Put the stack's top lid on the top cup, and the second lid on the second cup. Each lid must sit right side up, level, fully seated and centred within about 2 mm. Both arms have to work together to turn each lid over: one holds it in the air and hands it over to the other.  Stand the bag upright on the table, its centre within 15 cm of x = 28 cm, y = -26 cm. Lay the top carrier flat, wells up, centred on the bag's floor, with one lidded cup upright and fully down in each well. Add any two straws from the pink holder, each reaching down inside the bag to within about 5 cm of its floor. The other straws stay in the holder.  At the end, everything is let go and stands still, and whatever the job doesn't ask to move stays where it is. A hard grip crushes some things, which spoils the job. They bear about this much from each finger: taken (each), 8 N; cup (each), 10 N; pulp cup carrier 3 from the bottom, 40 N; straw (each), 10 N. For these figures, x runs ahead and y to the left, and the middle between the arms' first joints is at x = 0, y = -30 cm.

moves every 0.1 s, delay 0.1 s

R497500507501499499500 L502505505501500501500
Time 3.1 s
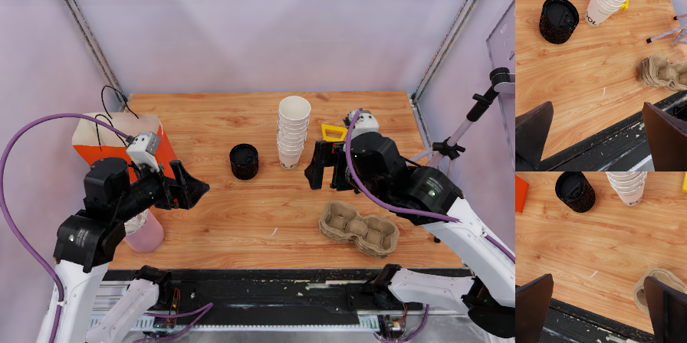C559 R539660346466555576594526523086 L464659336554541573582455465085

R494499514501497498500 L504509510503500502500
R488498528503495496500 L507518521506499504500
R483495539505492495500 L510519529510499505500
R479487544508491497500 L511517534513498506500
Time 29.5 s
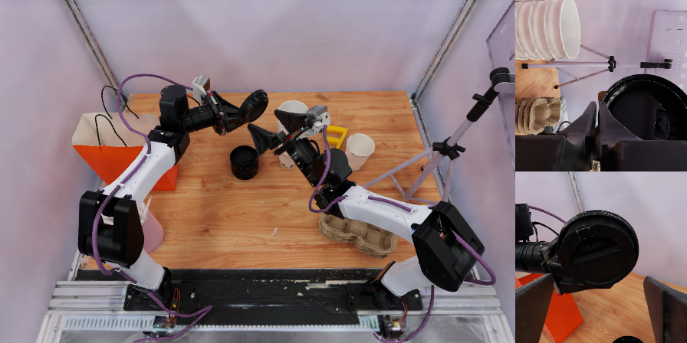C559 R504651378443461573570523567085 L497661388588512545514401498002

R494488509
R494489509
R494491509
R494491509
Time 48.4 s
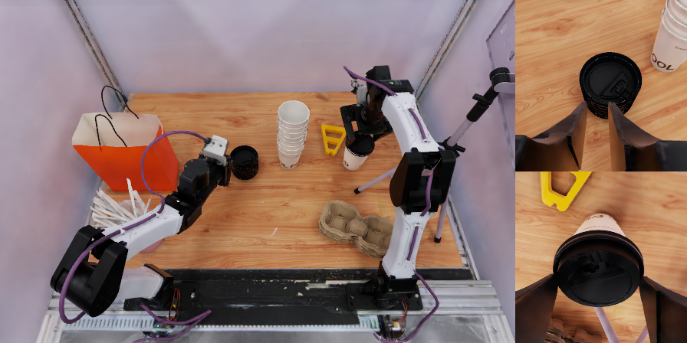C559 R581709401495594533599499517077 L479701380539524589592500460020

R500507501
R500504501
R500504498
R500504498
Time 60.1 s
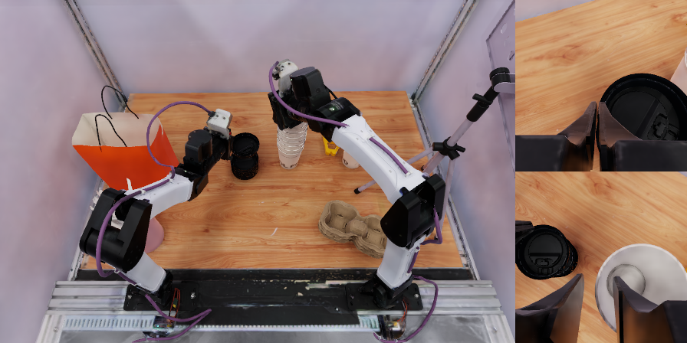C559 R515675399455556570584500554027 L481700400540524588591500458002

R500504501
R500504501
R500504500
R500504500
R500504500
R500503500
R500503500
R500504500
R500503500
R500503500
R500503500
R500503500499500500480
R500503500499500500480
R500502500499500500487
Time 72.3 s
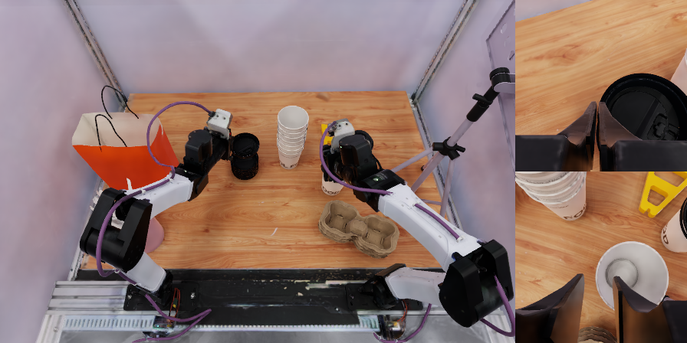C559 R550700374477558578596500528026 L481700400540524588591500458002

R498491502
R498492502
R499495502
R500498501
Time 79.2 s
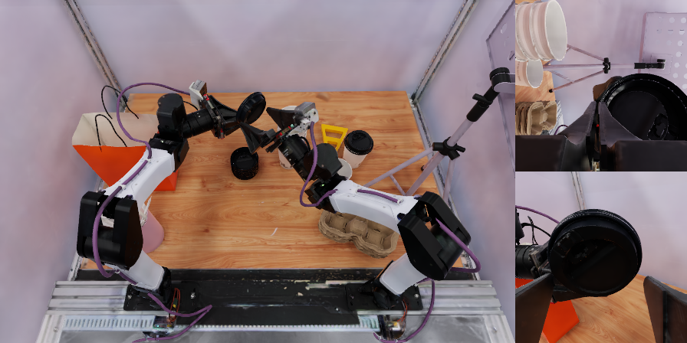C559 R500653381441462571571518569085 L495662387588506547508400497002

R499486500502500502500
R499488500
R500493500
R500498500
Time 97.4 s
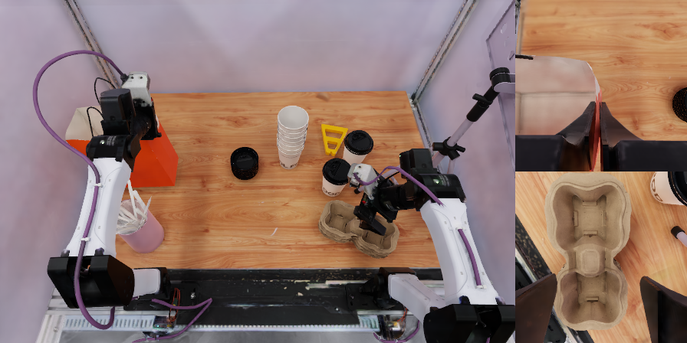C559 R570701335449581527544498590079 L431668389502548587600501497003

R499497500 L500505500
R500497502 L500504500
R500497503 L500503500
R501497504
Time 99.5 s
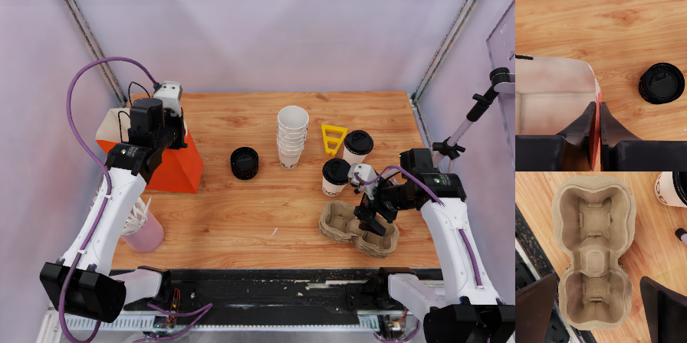C559 R569700335448581526544499590079 L453669382516549586598500482003

L520499481499498500498
L521499480499498500498
L528499477499499500498
L522498480
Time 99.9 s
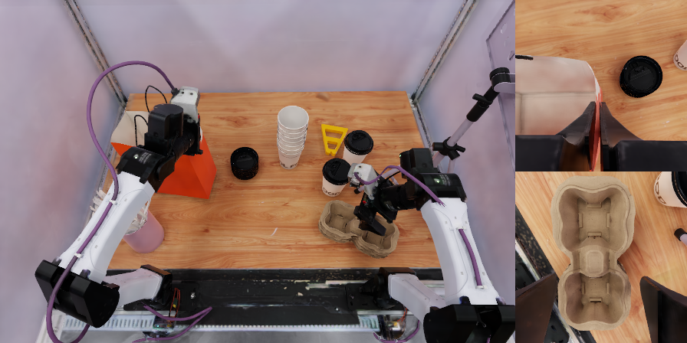C559 R569700335448581527544499590079 L463670378520549585597500477003

L519497482500498500498
L519497482500497501498
L526496479500499501498
L521496483
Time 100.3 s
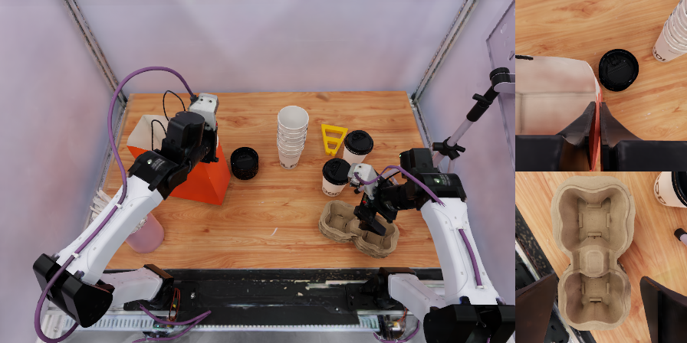C559 R569700335448581527544499590079 L474670372525550583596499472003

L520496486500498501498
L521494487501497501498
L529492484501498500498
L523488487
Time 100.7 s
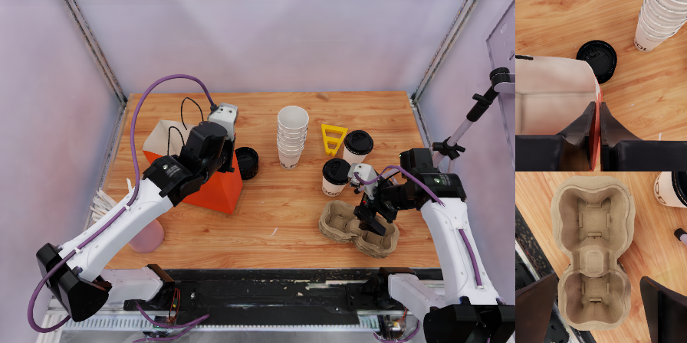C559 R569700335448581527544499590079 L485672366528552581594500467003

L521486488502498498498
L521486486502497499498
L528487481502499499498
L523488484
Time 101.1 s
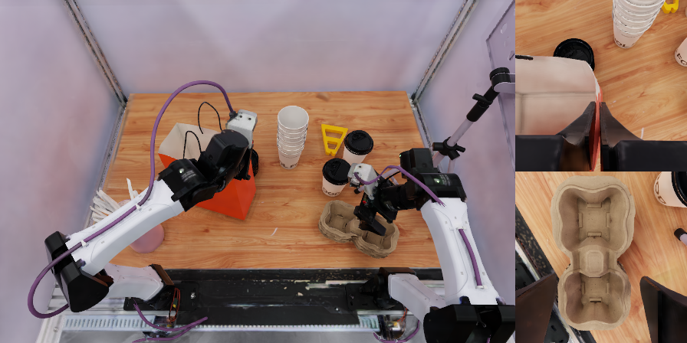C559 R569700335448581527544499590079 L497672359534551579592500461003

L518489484502498499498
L517488483502497499498
L524487477502499499498
L520488481
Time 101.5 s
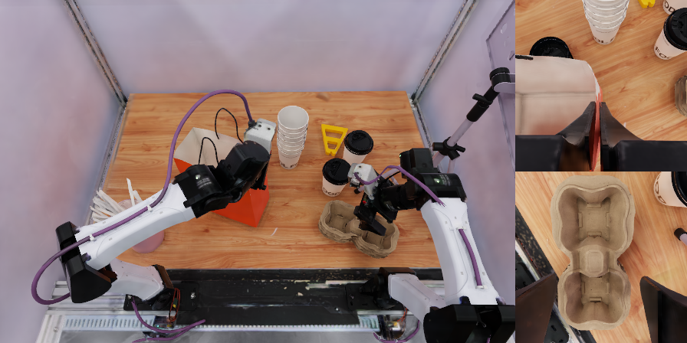C559 R569700335448581527544499590079 L505672354537551577590499457003

R499505499499500499500 L516489481502498500498
R498510498499500497500 L514489479502498500498
R498515498498500496500 L520488473502499499498
R498514497498500496500 L515489478
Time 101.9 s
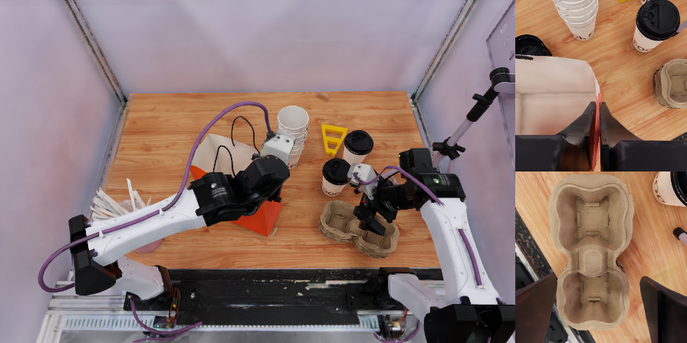C559 R569702335449582526543498590079 L515672344542552575587499451003

R499520497497501494500 L513489480502497500498
R498524497497502493500 L510490482502497500498
R498528496496502493500 L513489480502498499498
R499524497497503493500 L511491481
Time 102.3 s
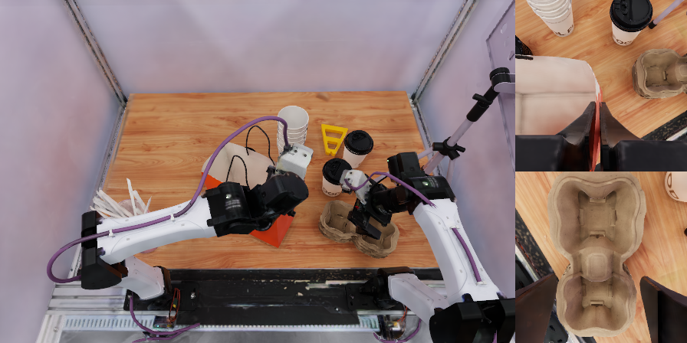C559 R568708333454586521541500591079 L522672336545552573585499448003

R500520501499503495500 L505495489502496500498
R500518501499503496500 L501498495502496499498
R501516501500502497500 L498501498502496499498
R500514501 L498502498502496499498
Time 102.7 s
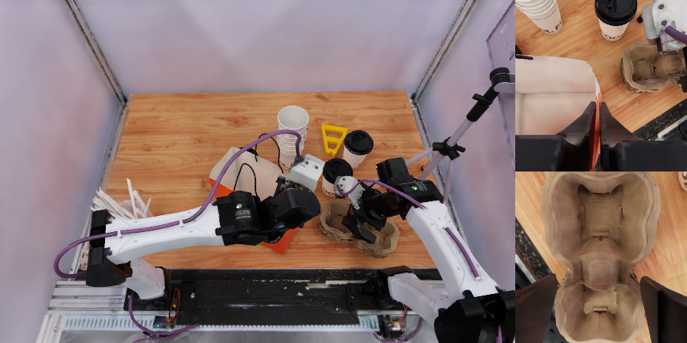C559 R568713333458588521543499590079 L525673333546551573585500447003

R500511500 L498503498501496499498
R499511500 L498505499501496499498
R499510500 L497507501500496499498
R499511499 L497510501500496499498
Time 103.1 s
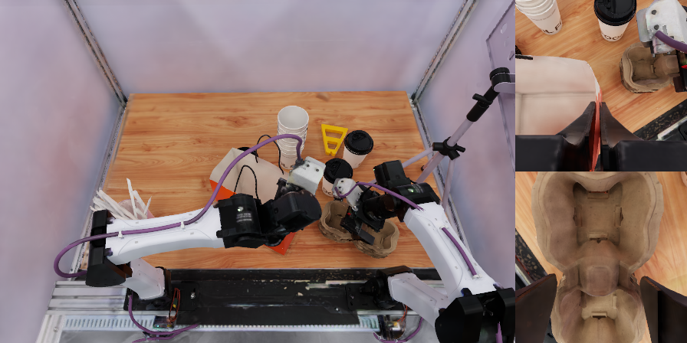C559 R568716333460589522543498590079 L526673332546550574585501447003

R499510499 L496510501500496499498
R499508499 L495509501500497500498
R499505499 L494508500499497501497
R499504499 L493507500498497501497
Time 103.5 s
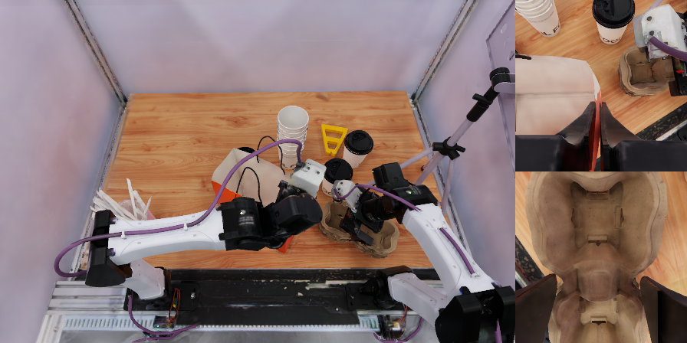C559 R568718333460589522543498590079 L527674332546548574585500447003

R499504498 L493506499498497501497
R499504497 L493506500498497501497
R499503497 L493506500498497501497
L493506500498497501497
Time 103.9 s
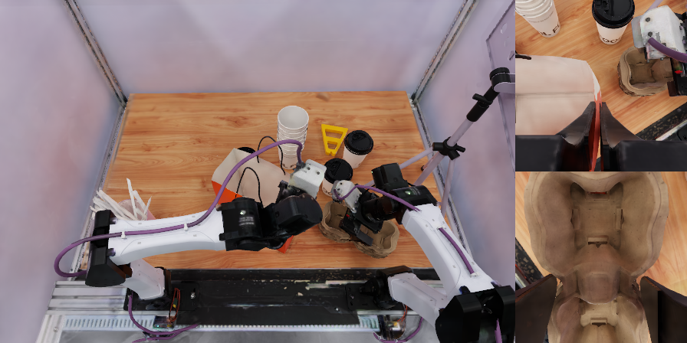C559 R568719333460589521543498590079 L527675332546548575585500447003

L493506499498498501497
L493506499
L494506499
L495507499499499502497
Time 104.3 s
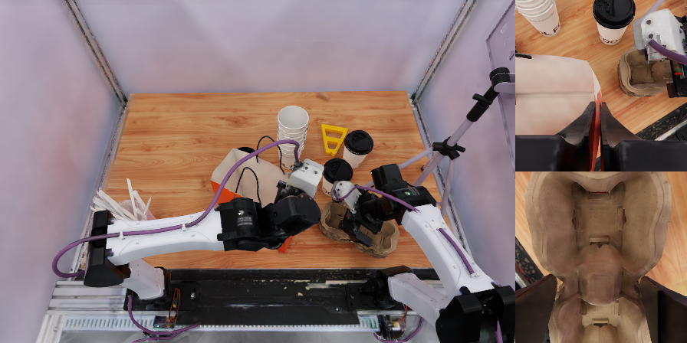C559 R568719333460589522544498590079 L526674332546548575586498448003

L497508499499499503497
L497507499499499503497
L497507499499499503497
L498506499
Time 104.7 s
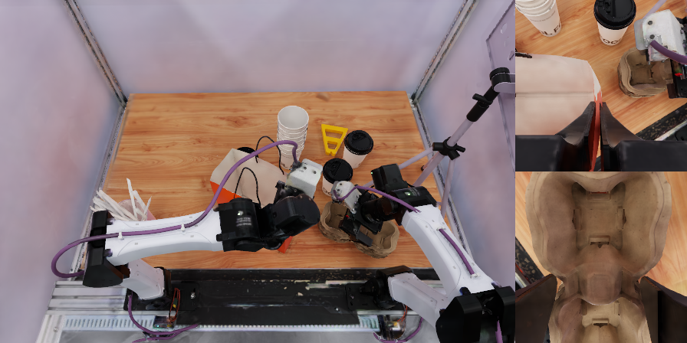C559 R568719333460589522544498590079 L526674332546547575586498449003

L498506499499500503497
L498506500499500503497
L500505500
L500504500
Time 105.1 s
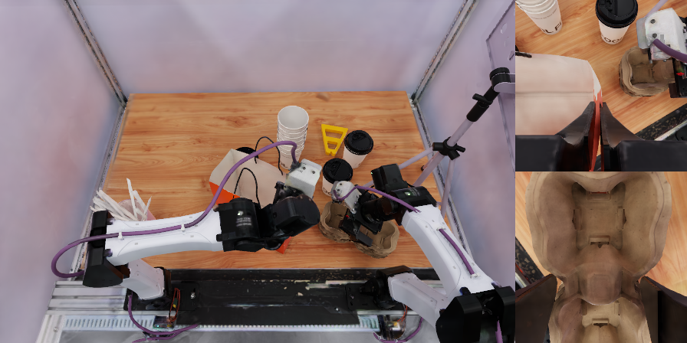C559 R568719333460589522544498590079 L525675332545548575586498450004

L500504499
L500504499
L500504500
L500503500
L499502501
hold
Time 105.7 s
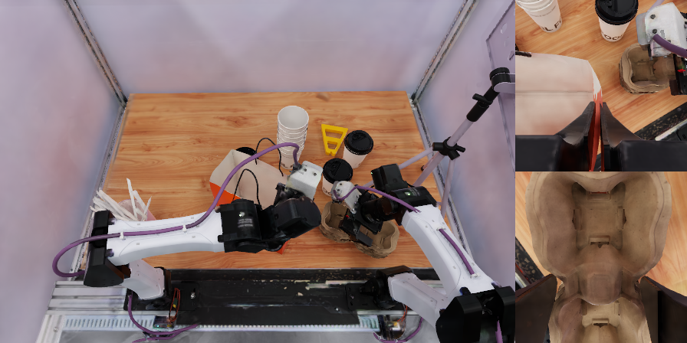C559 R568719333460589522544498590079 L525676331544549575586499450004

hold
L500499502
L500499502
L500499502
L500499502
L500499502
L500498502
R500500500499500500474 L500498502501500500540
R500500500499500500474 L500499502501500500540
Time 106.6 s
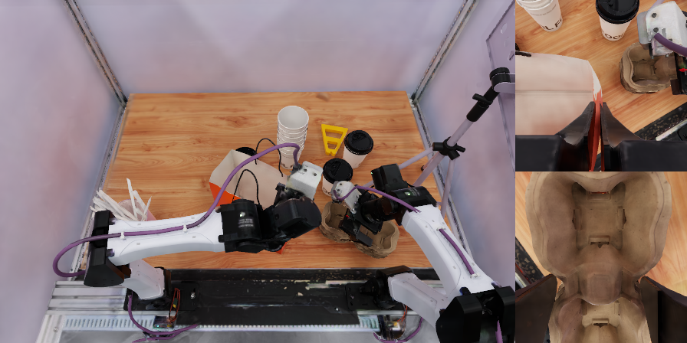C559 R568719333460589522544498590075 L525676331544550575586499450007

R500500500499500500481 L501496502502501500535
R500500500499500500493 L505485504503501495500
R500500500499500500493 L506480504504501493500
R500500500499500500493 L506480504504501493500
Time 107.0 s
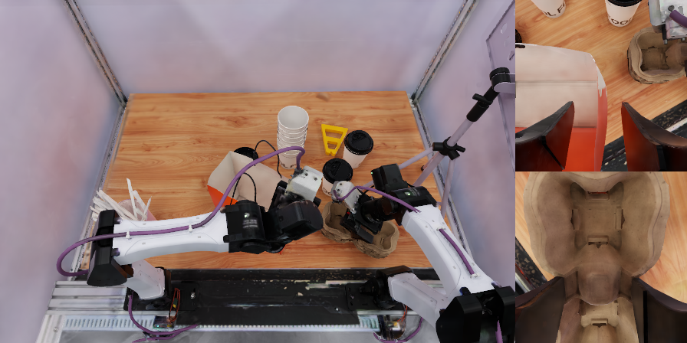C559 R568719333460589522544498590059 L524681331540555573587503450045

L506481503503501493500
L504483502503501494500
L502486501502500496500
L501491501501500497500
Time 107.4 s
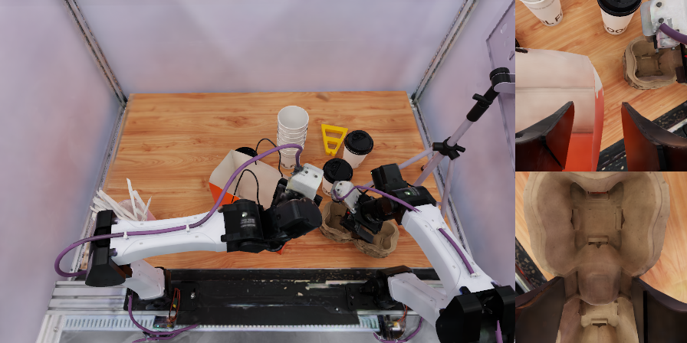C559 R568719333460589521544498590059 L525677331544551574586500449045

L501496501
L501497501
R500492499 L500498501
R500485499
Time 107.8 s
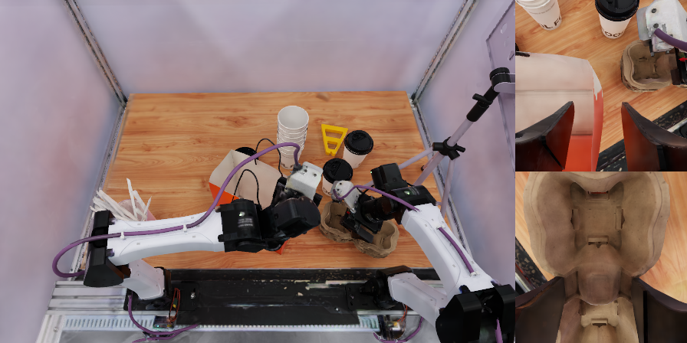C559 R568719333460589521544498590059 L525677331545550574586500449045

R500470499 L500492500
R500459500 L500485500
R500463500 L499486500
R501473496 L497486500
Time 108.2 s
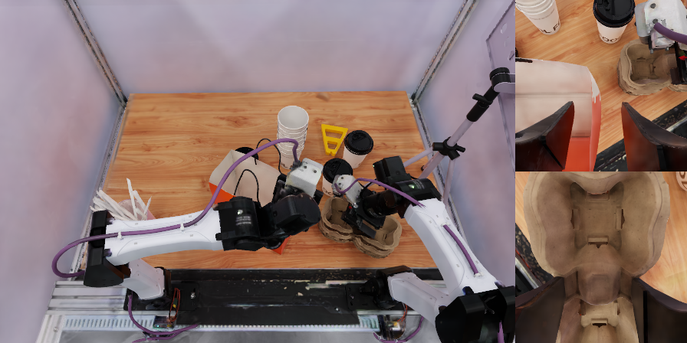C559 R568709335460589522544497590059 L526670332547547575586496449045

R501484493 L496490499500499505500
R501487494 L496488499499500506500
R500487498 L497492499499499506500
R500487499 L497500499499500508500
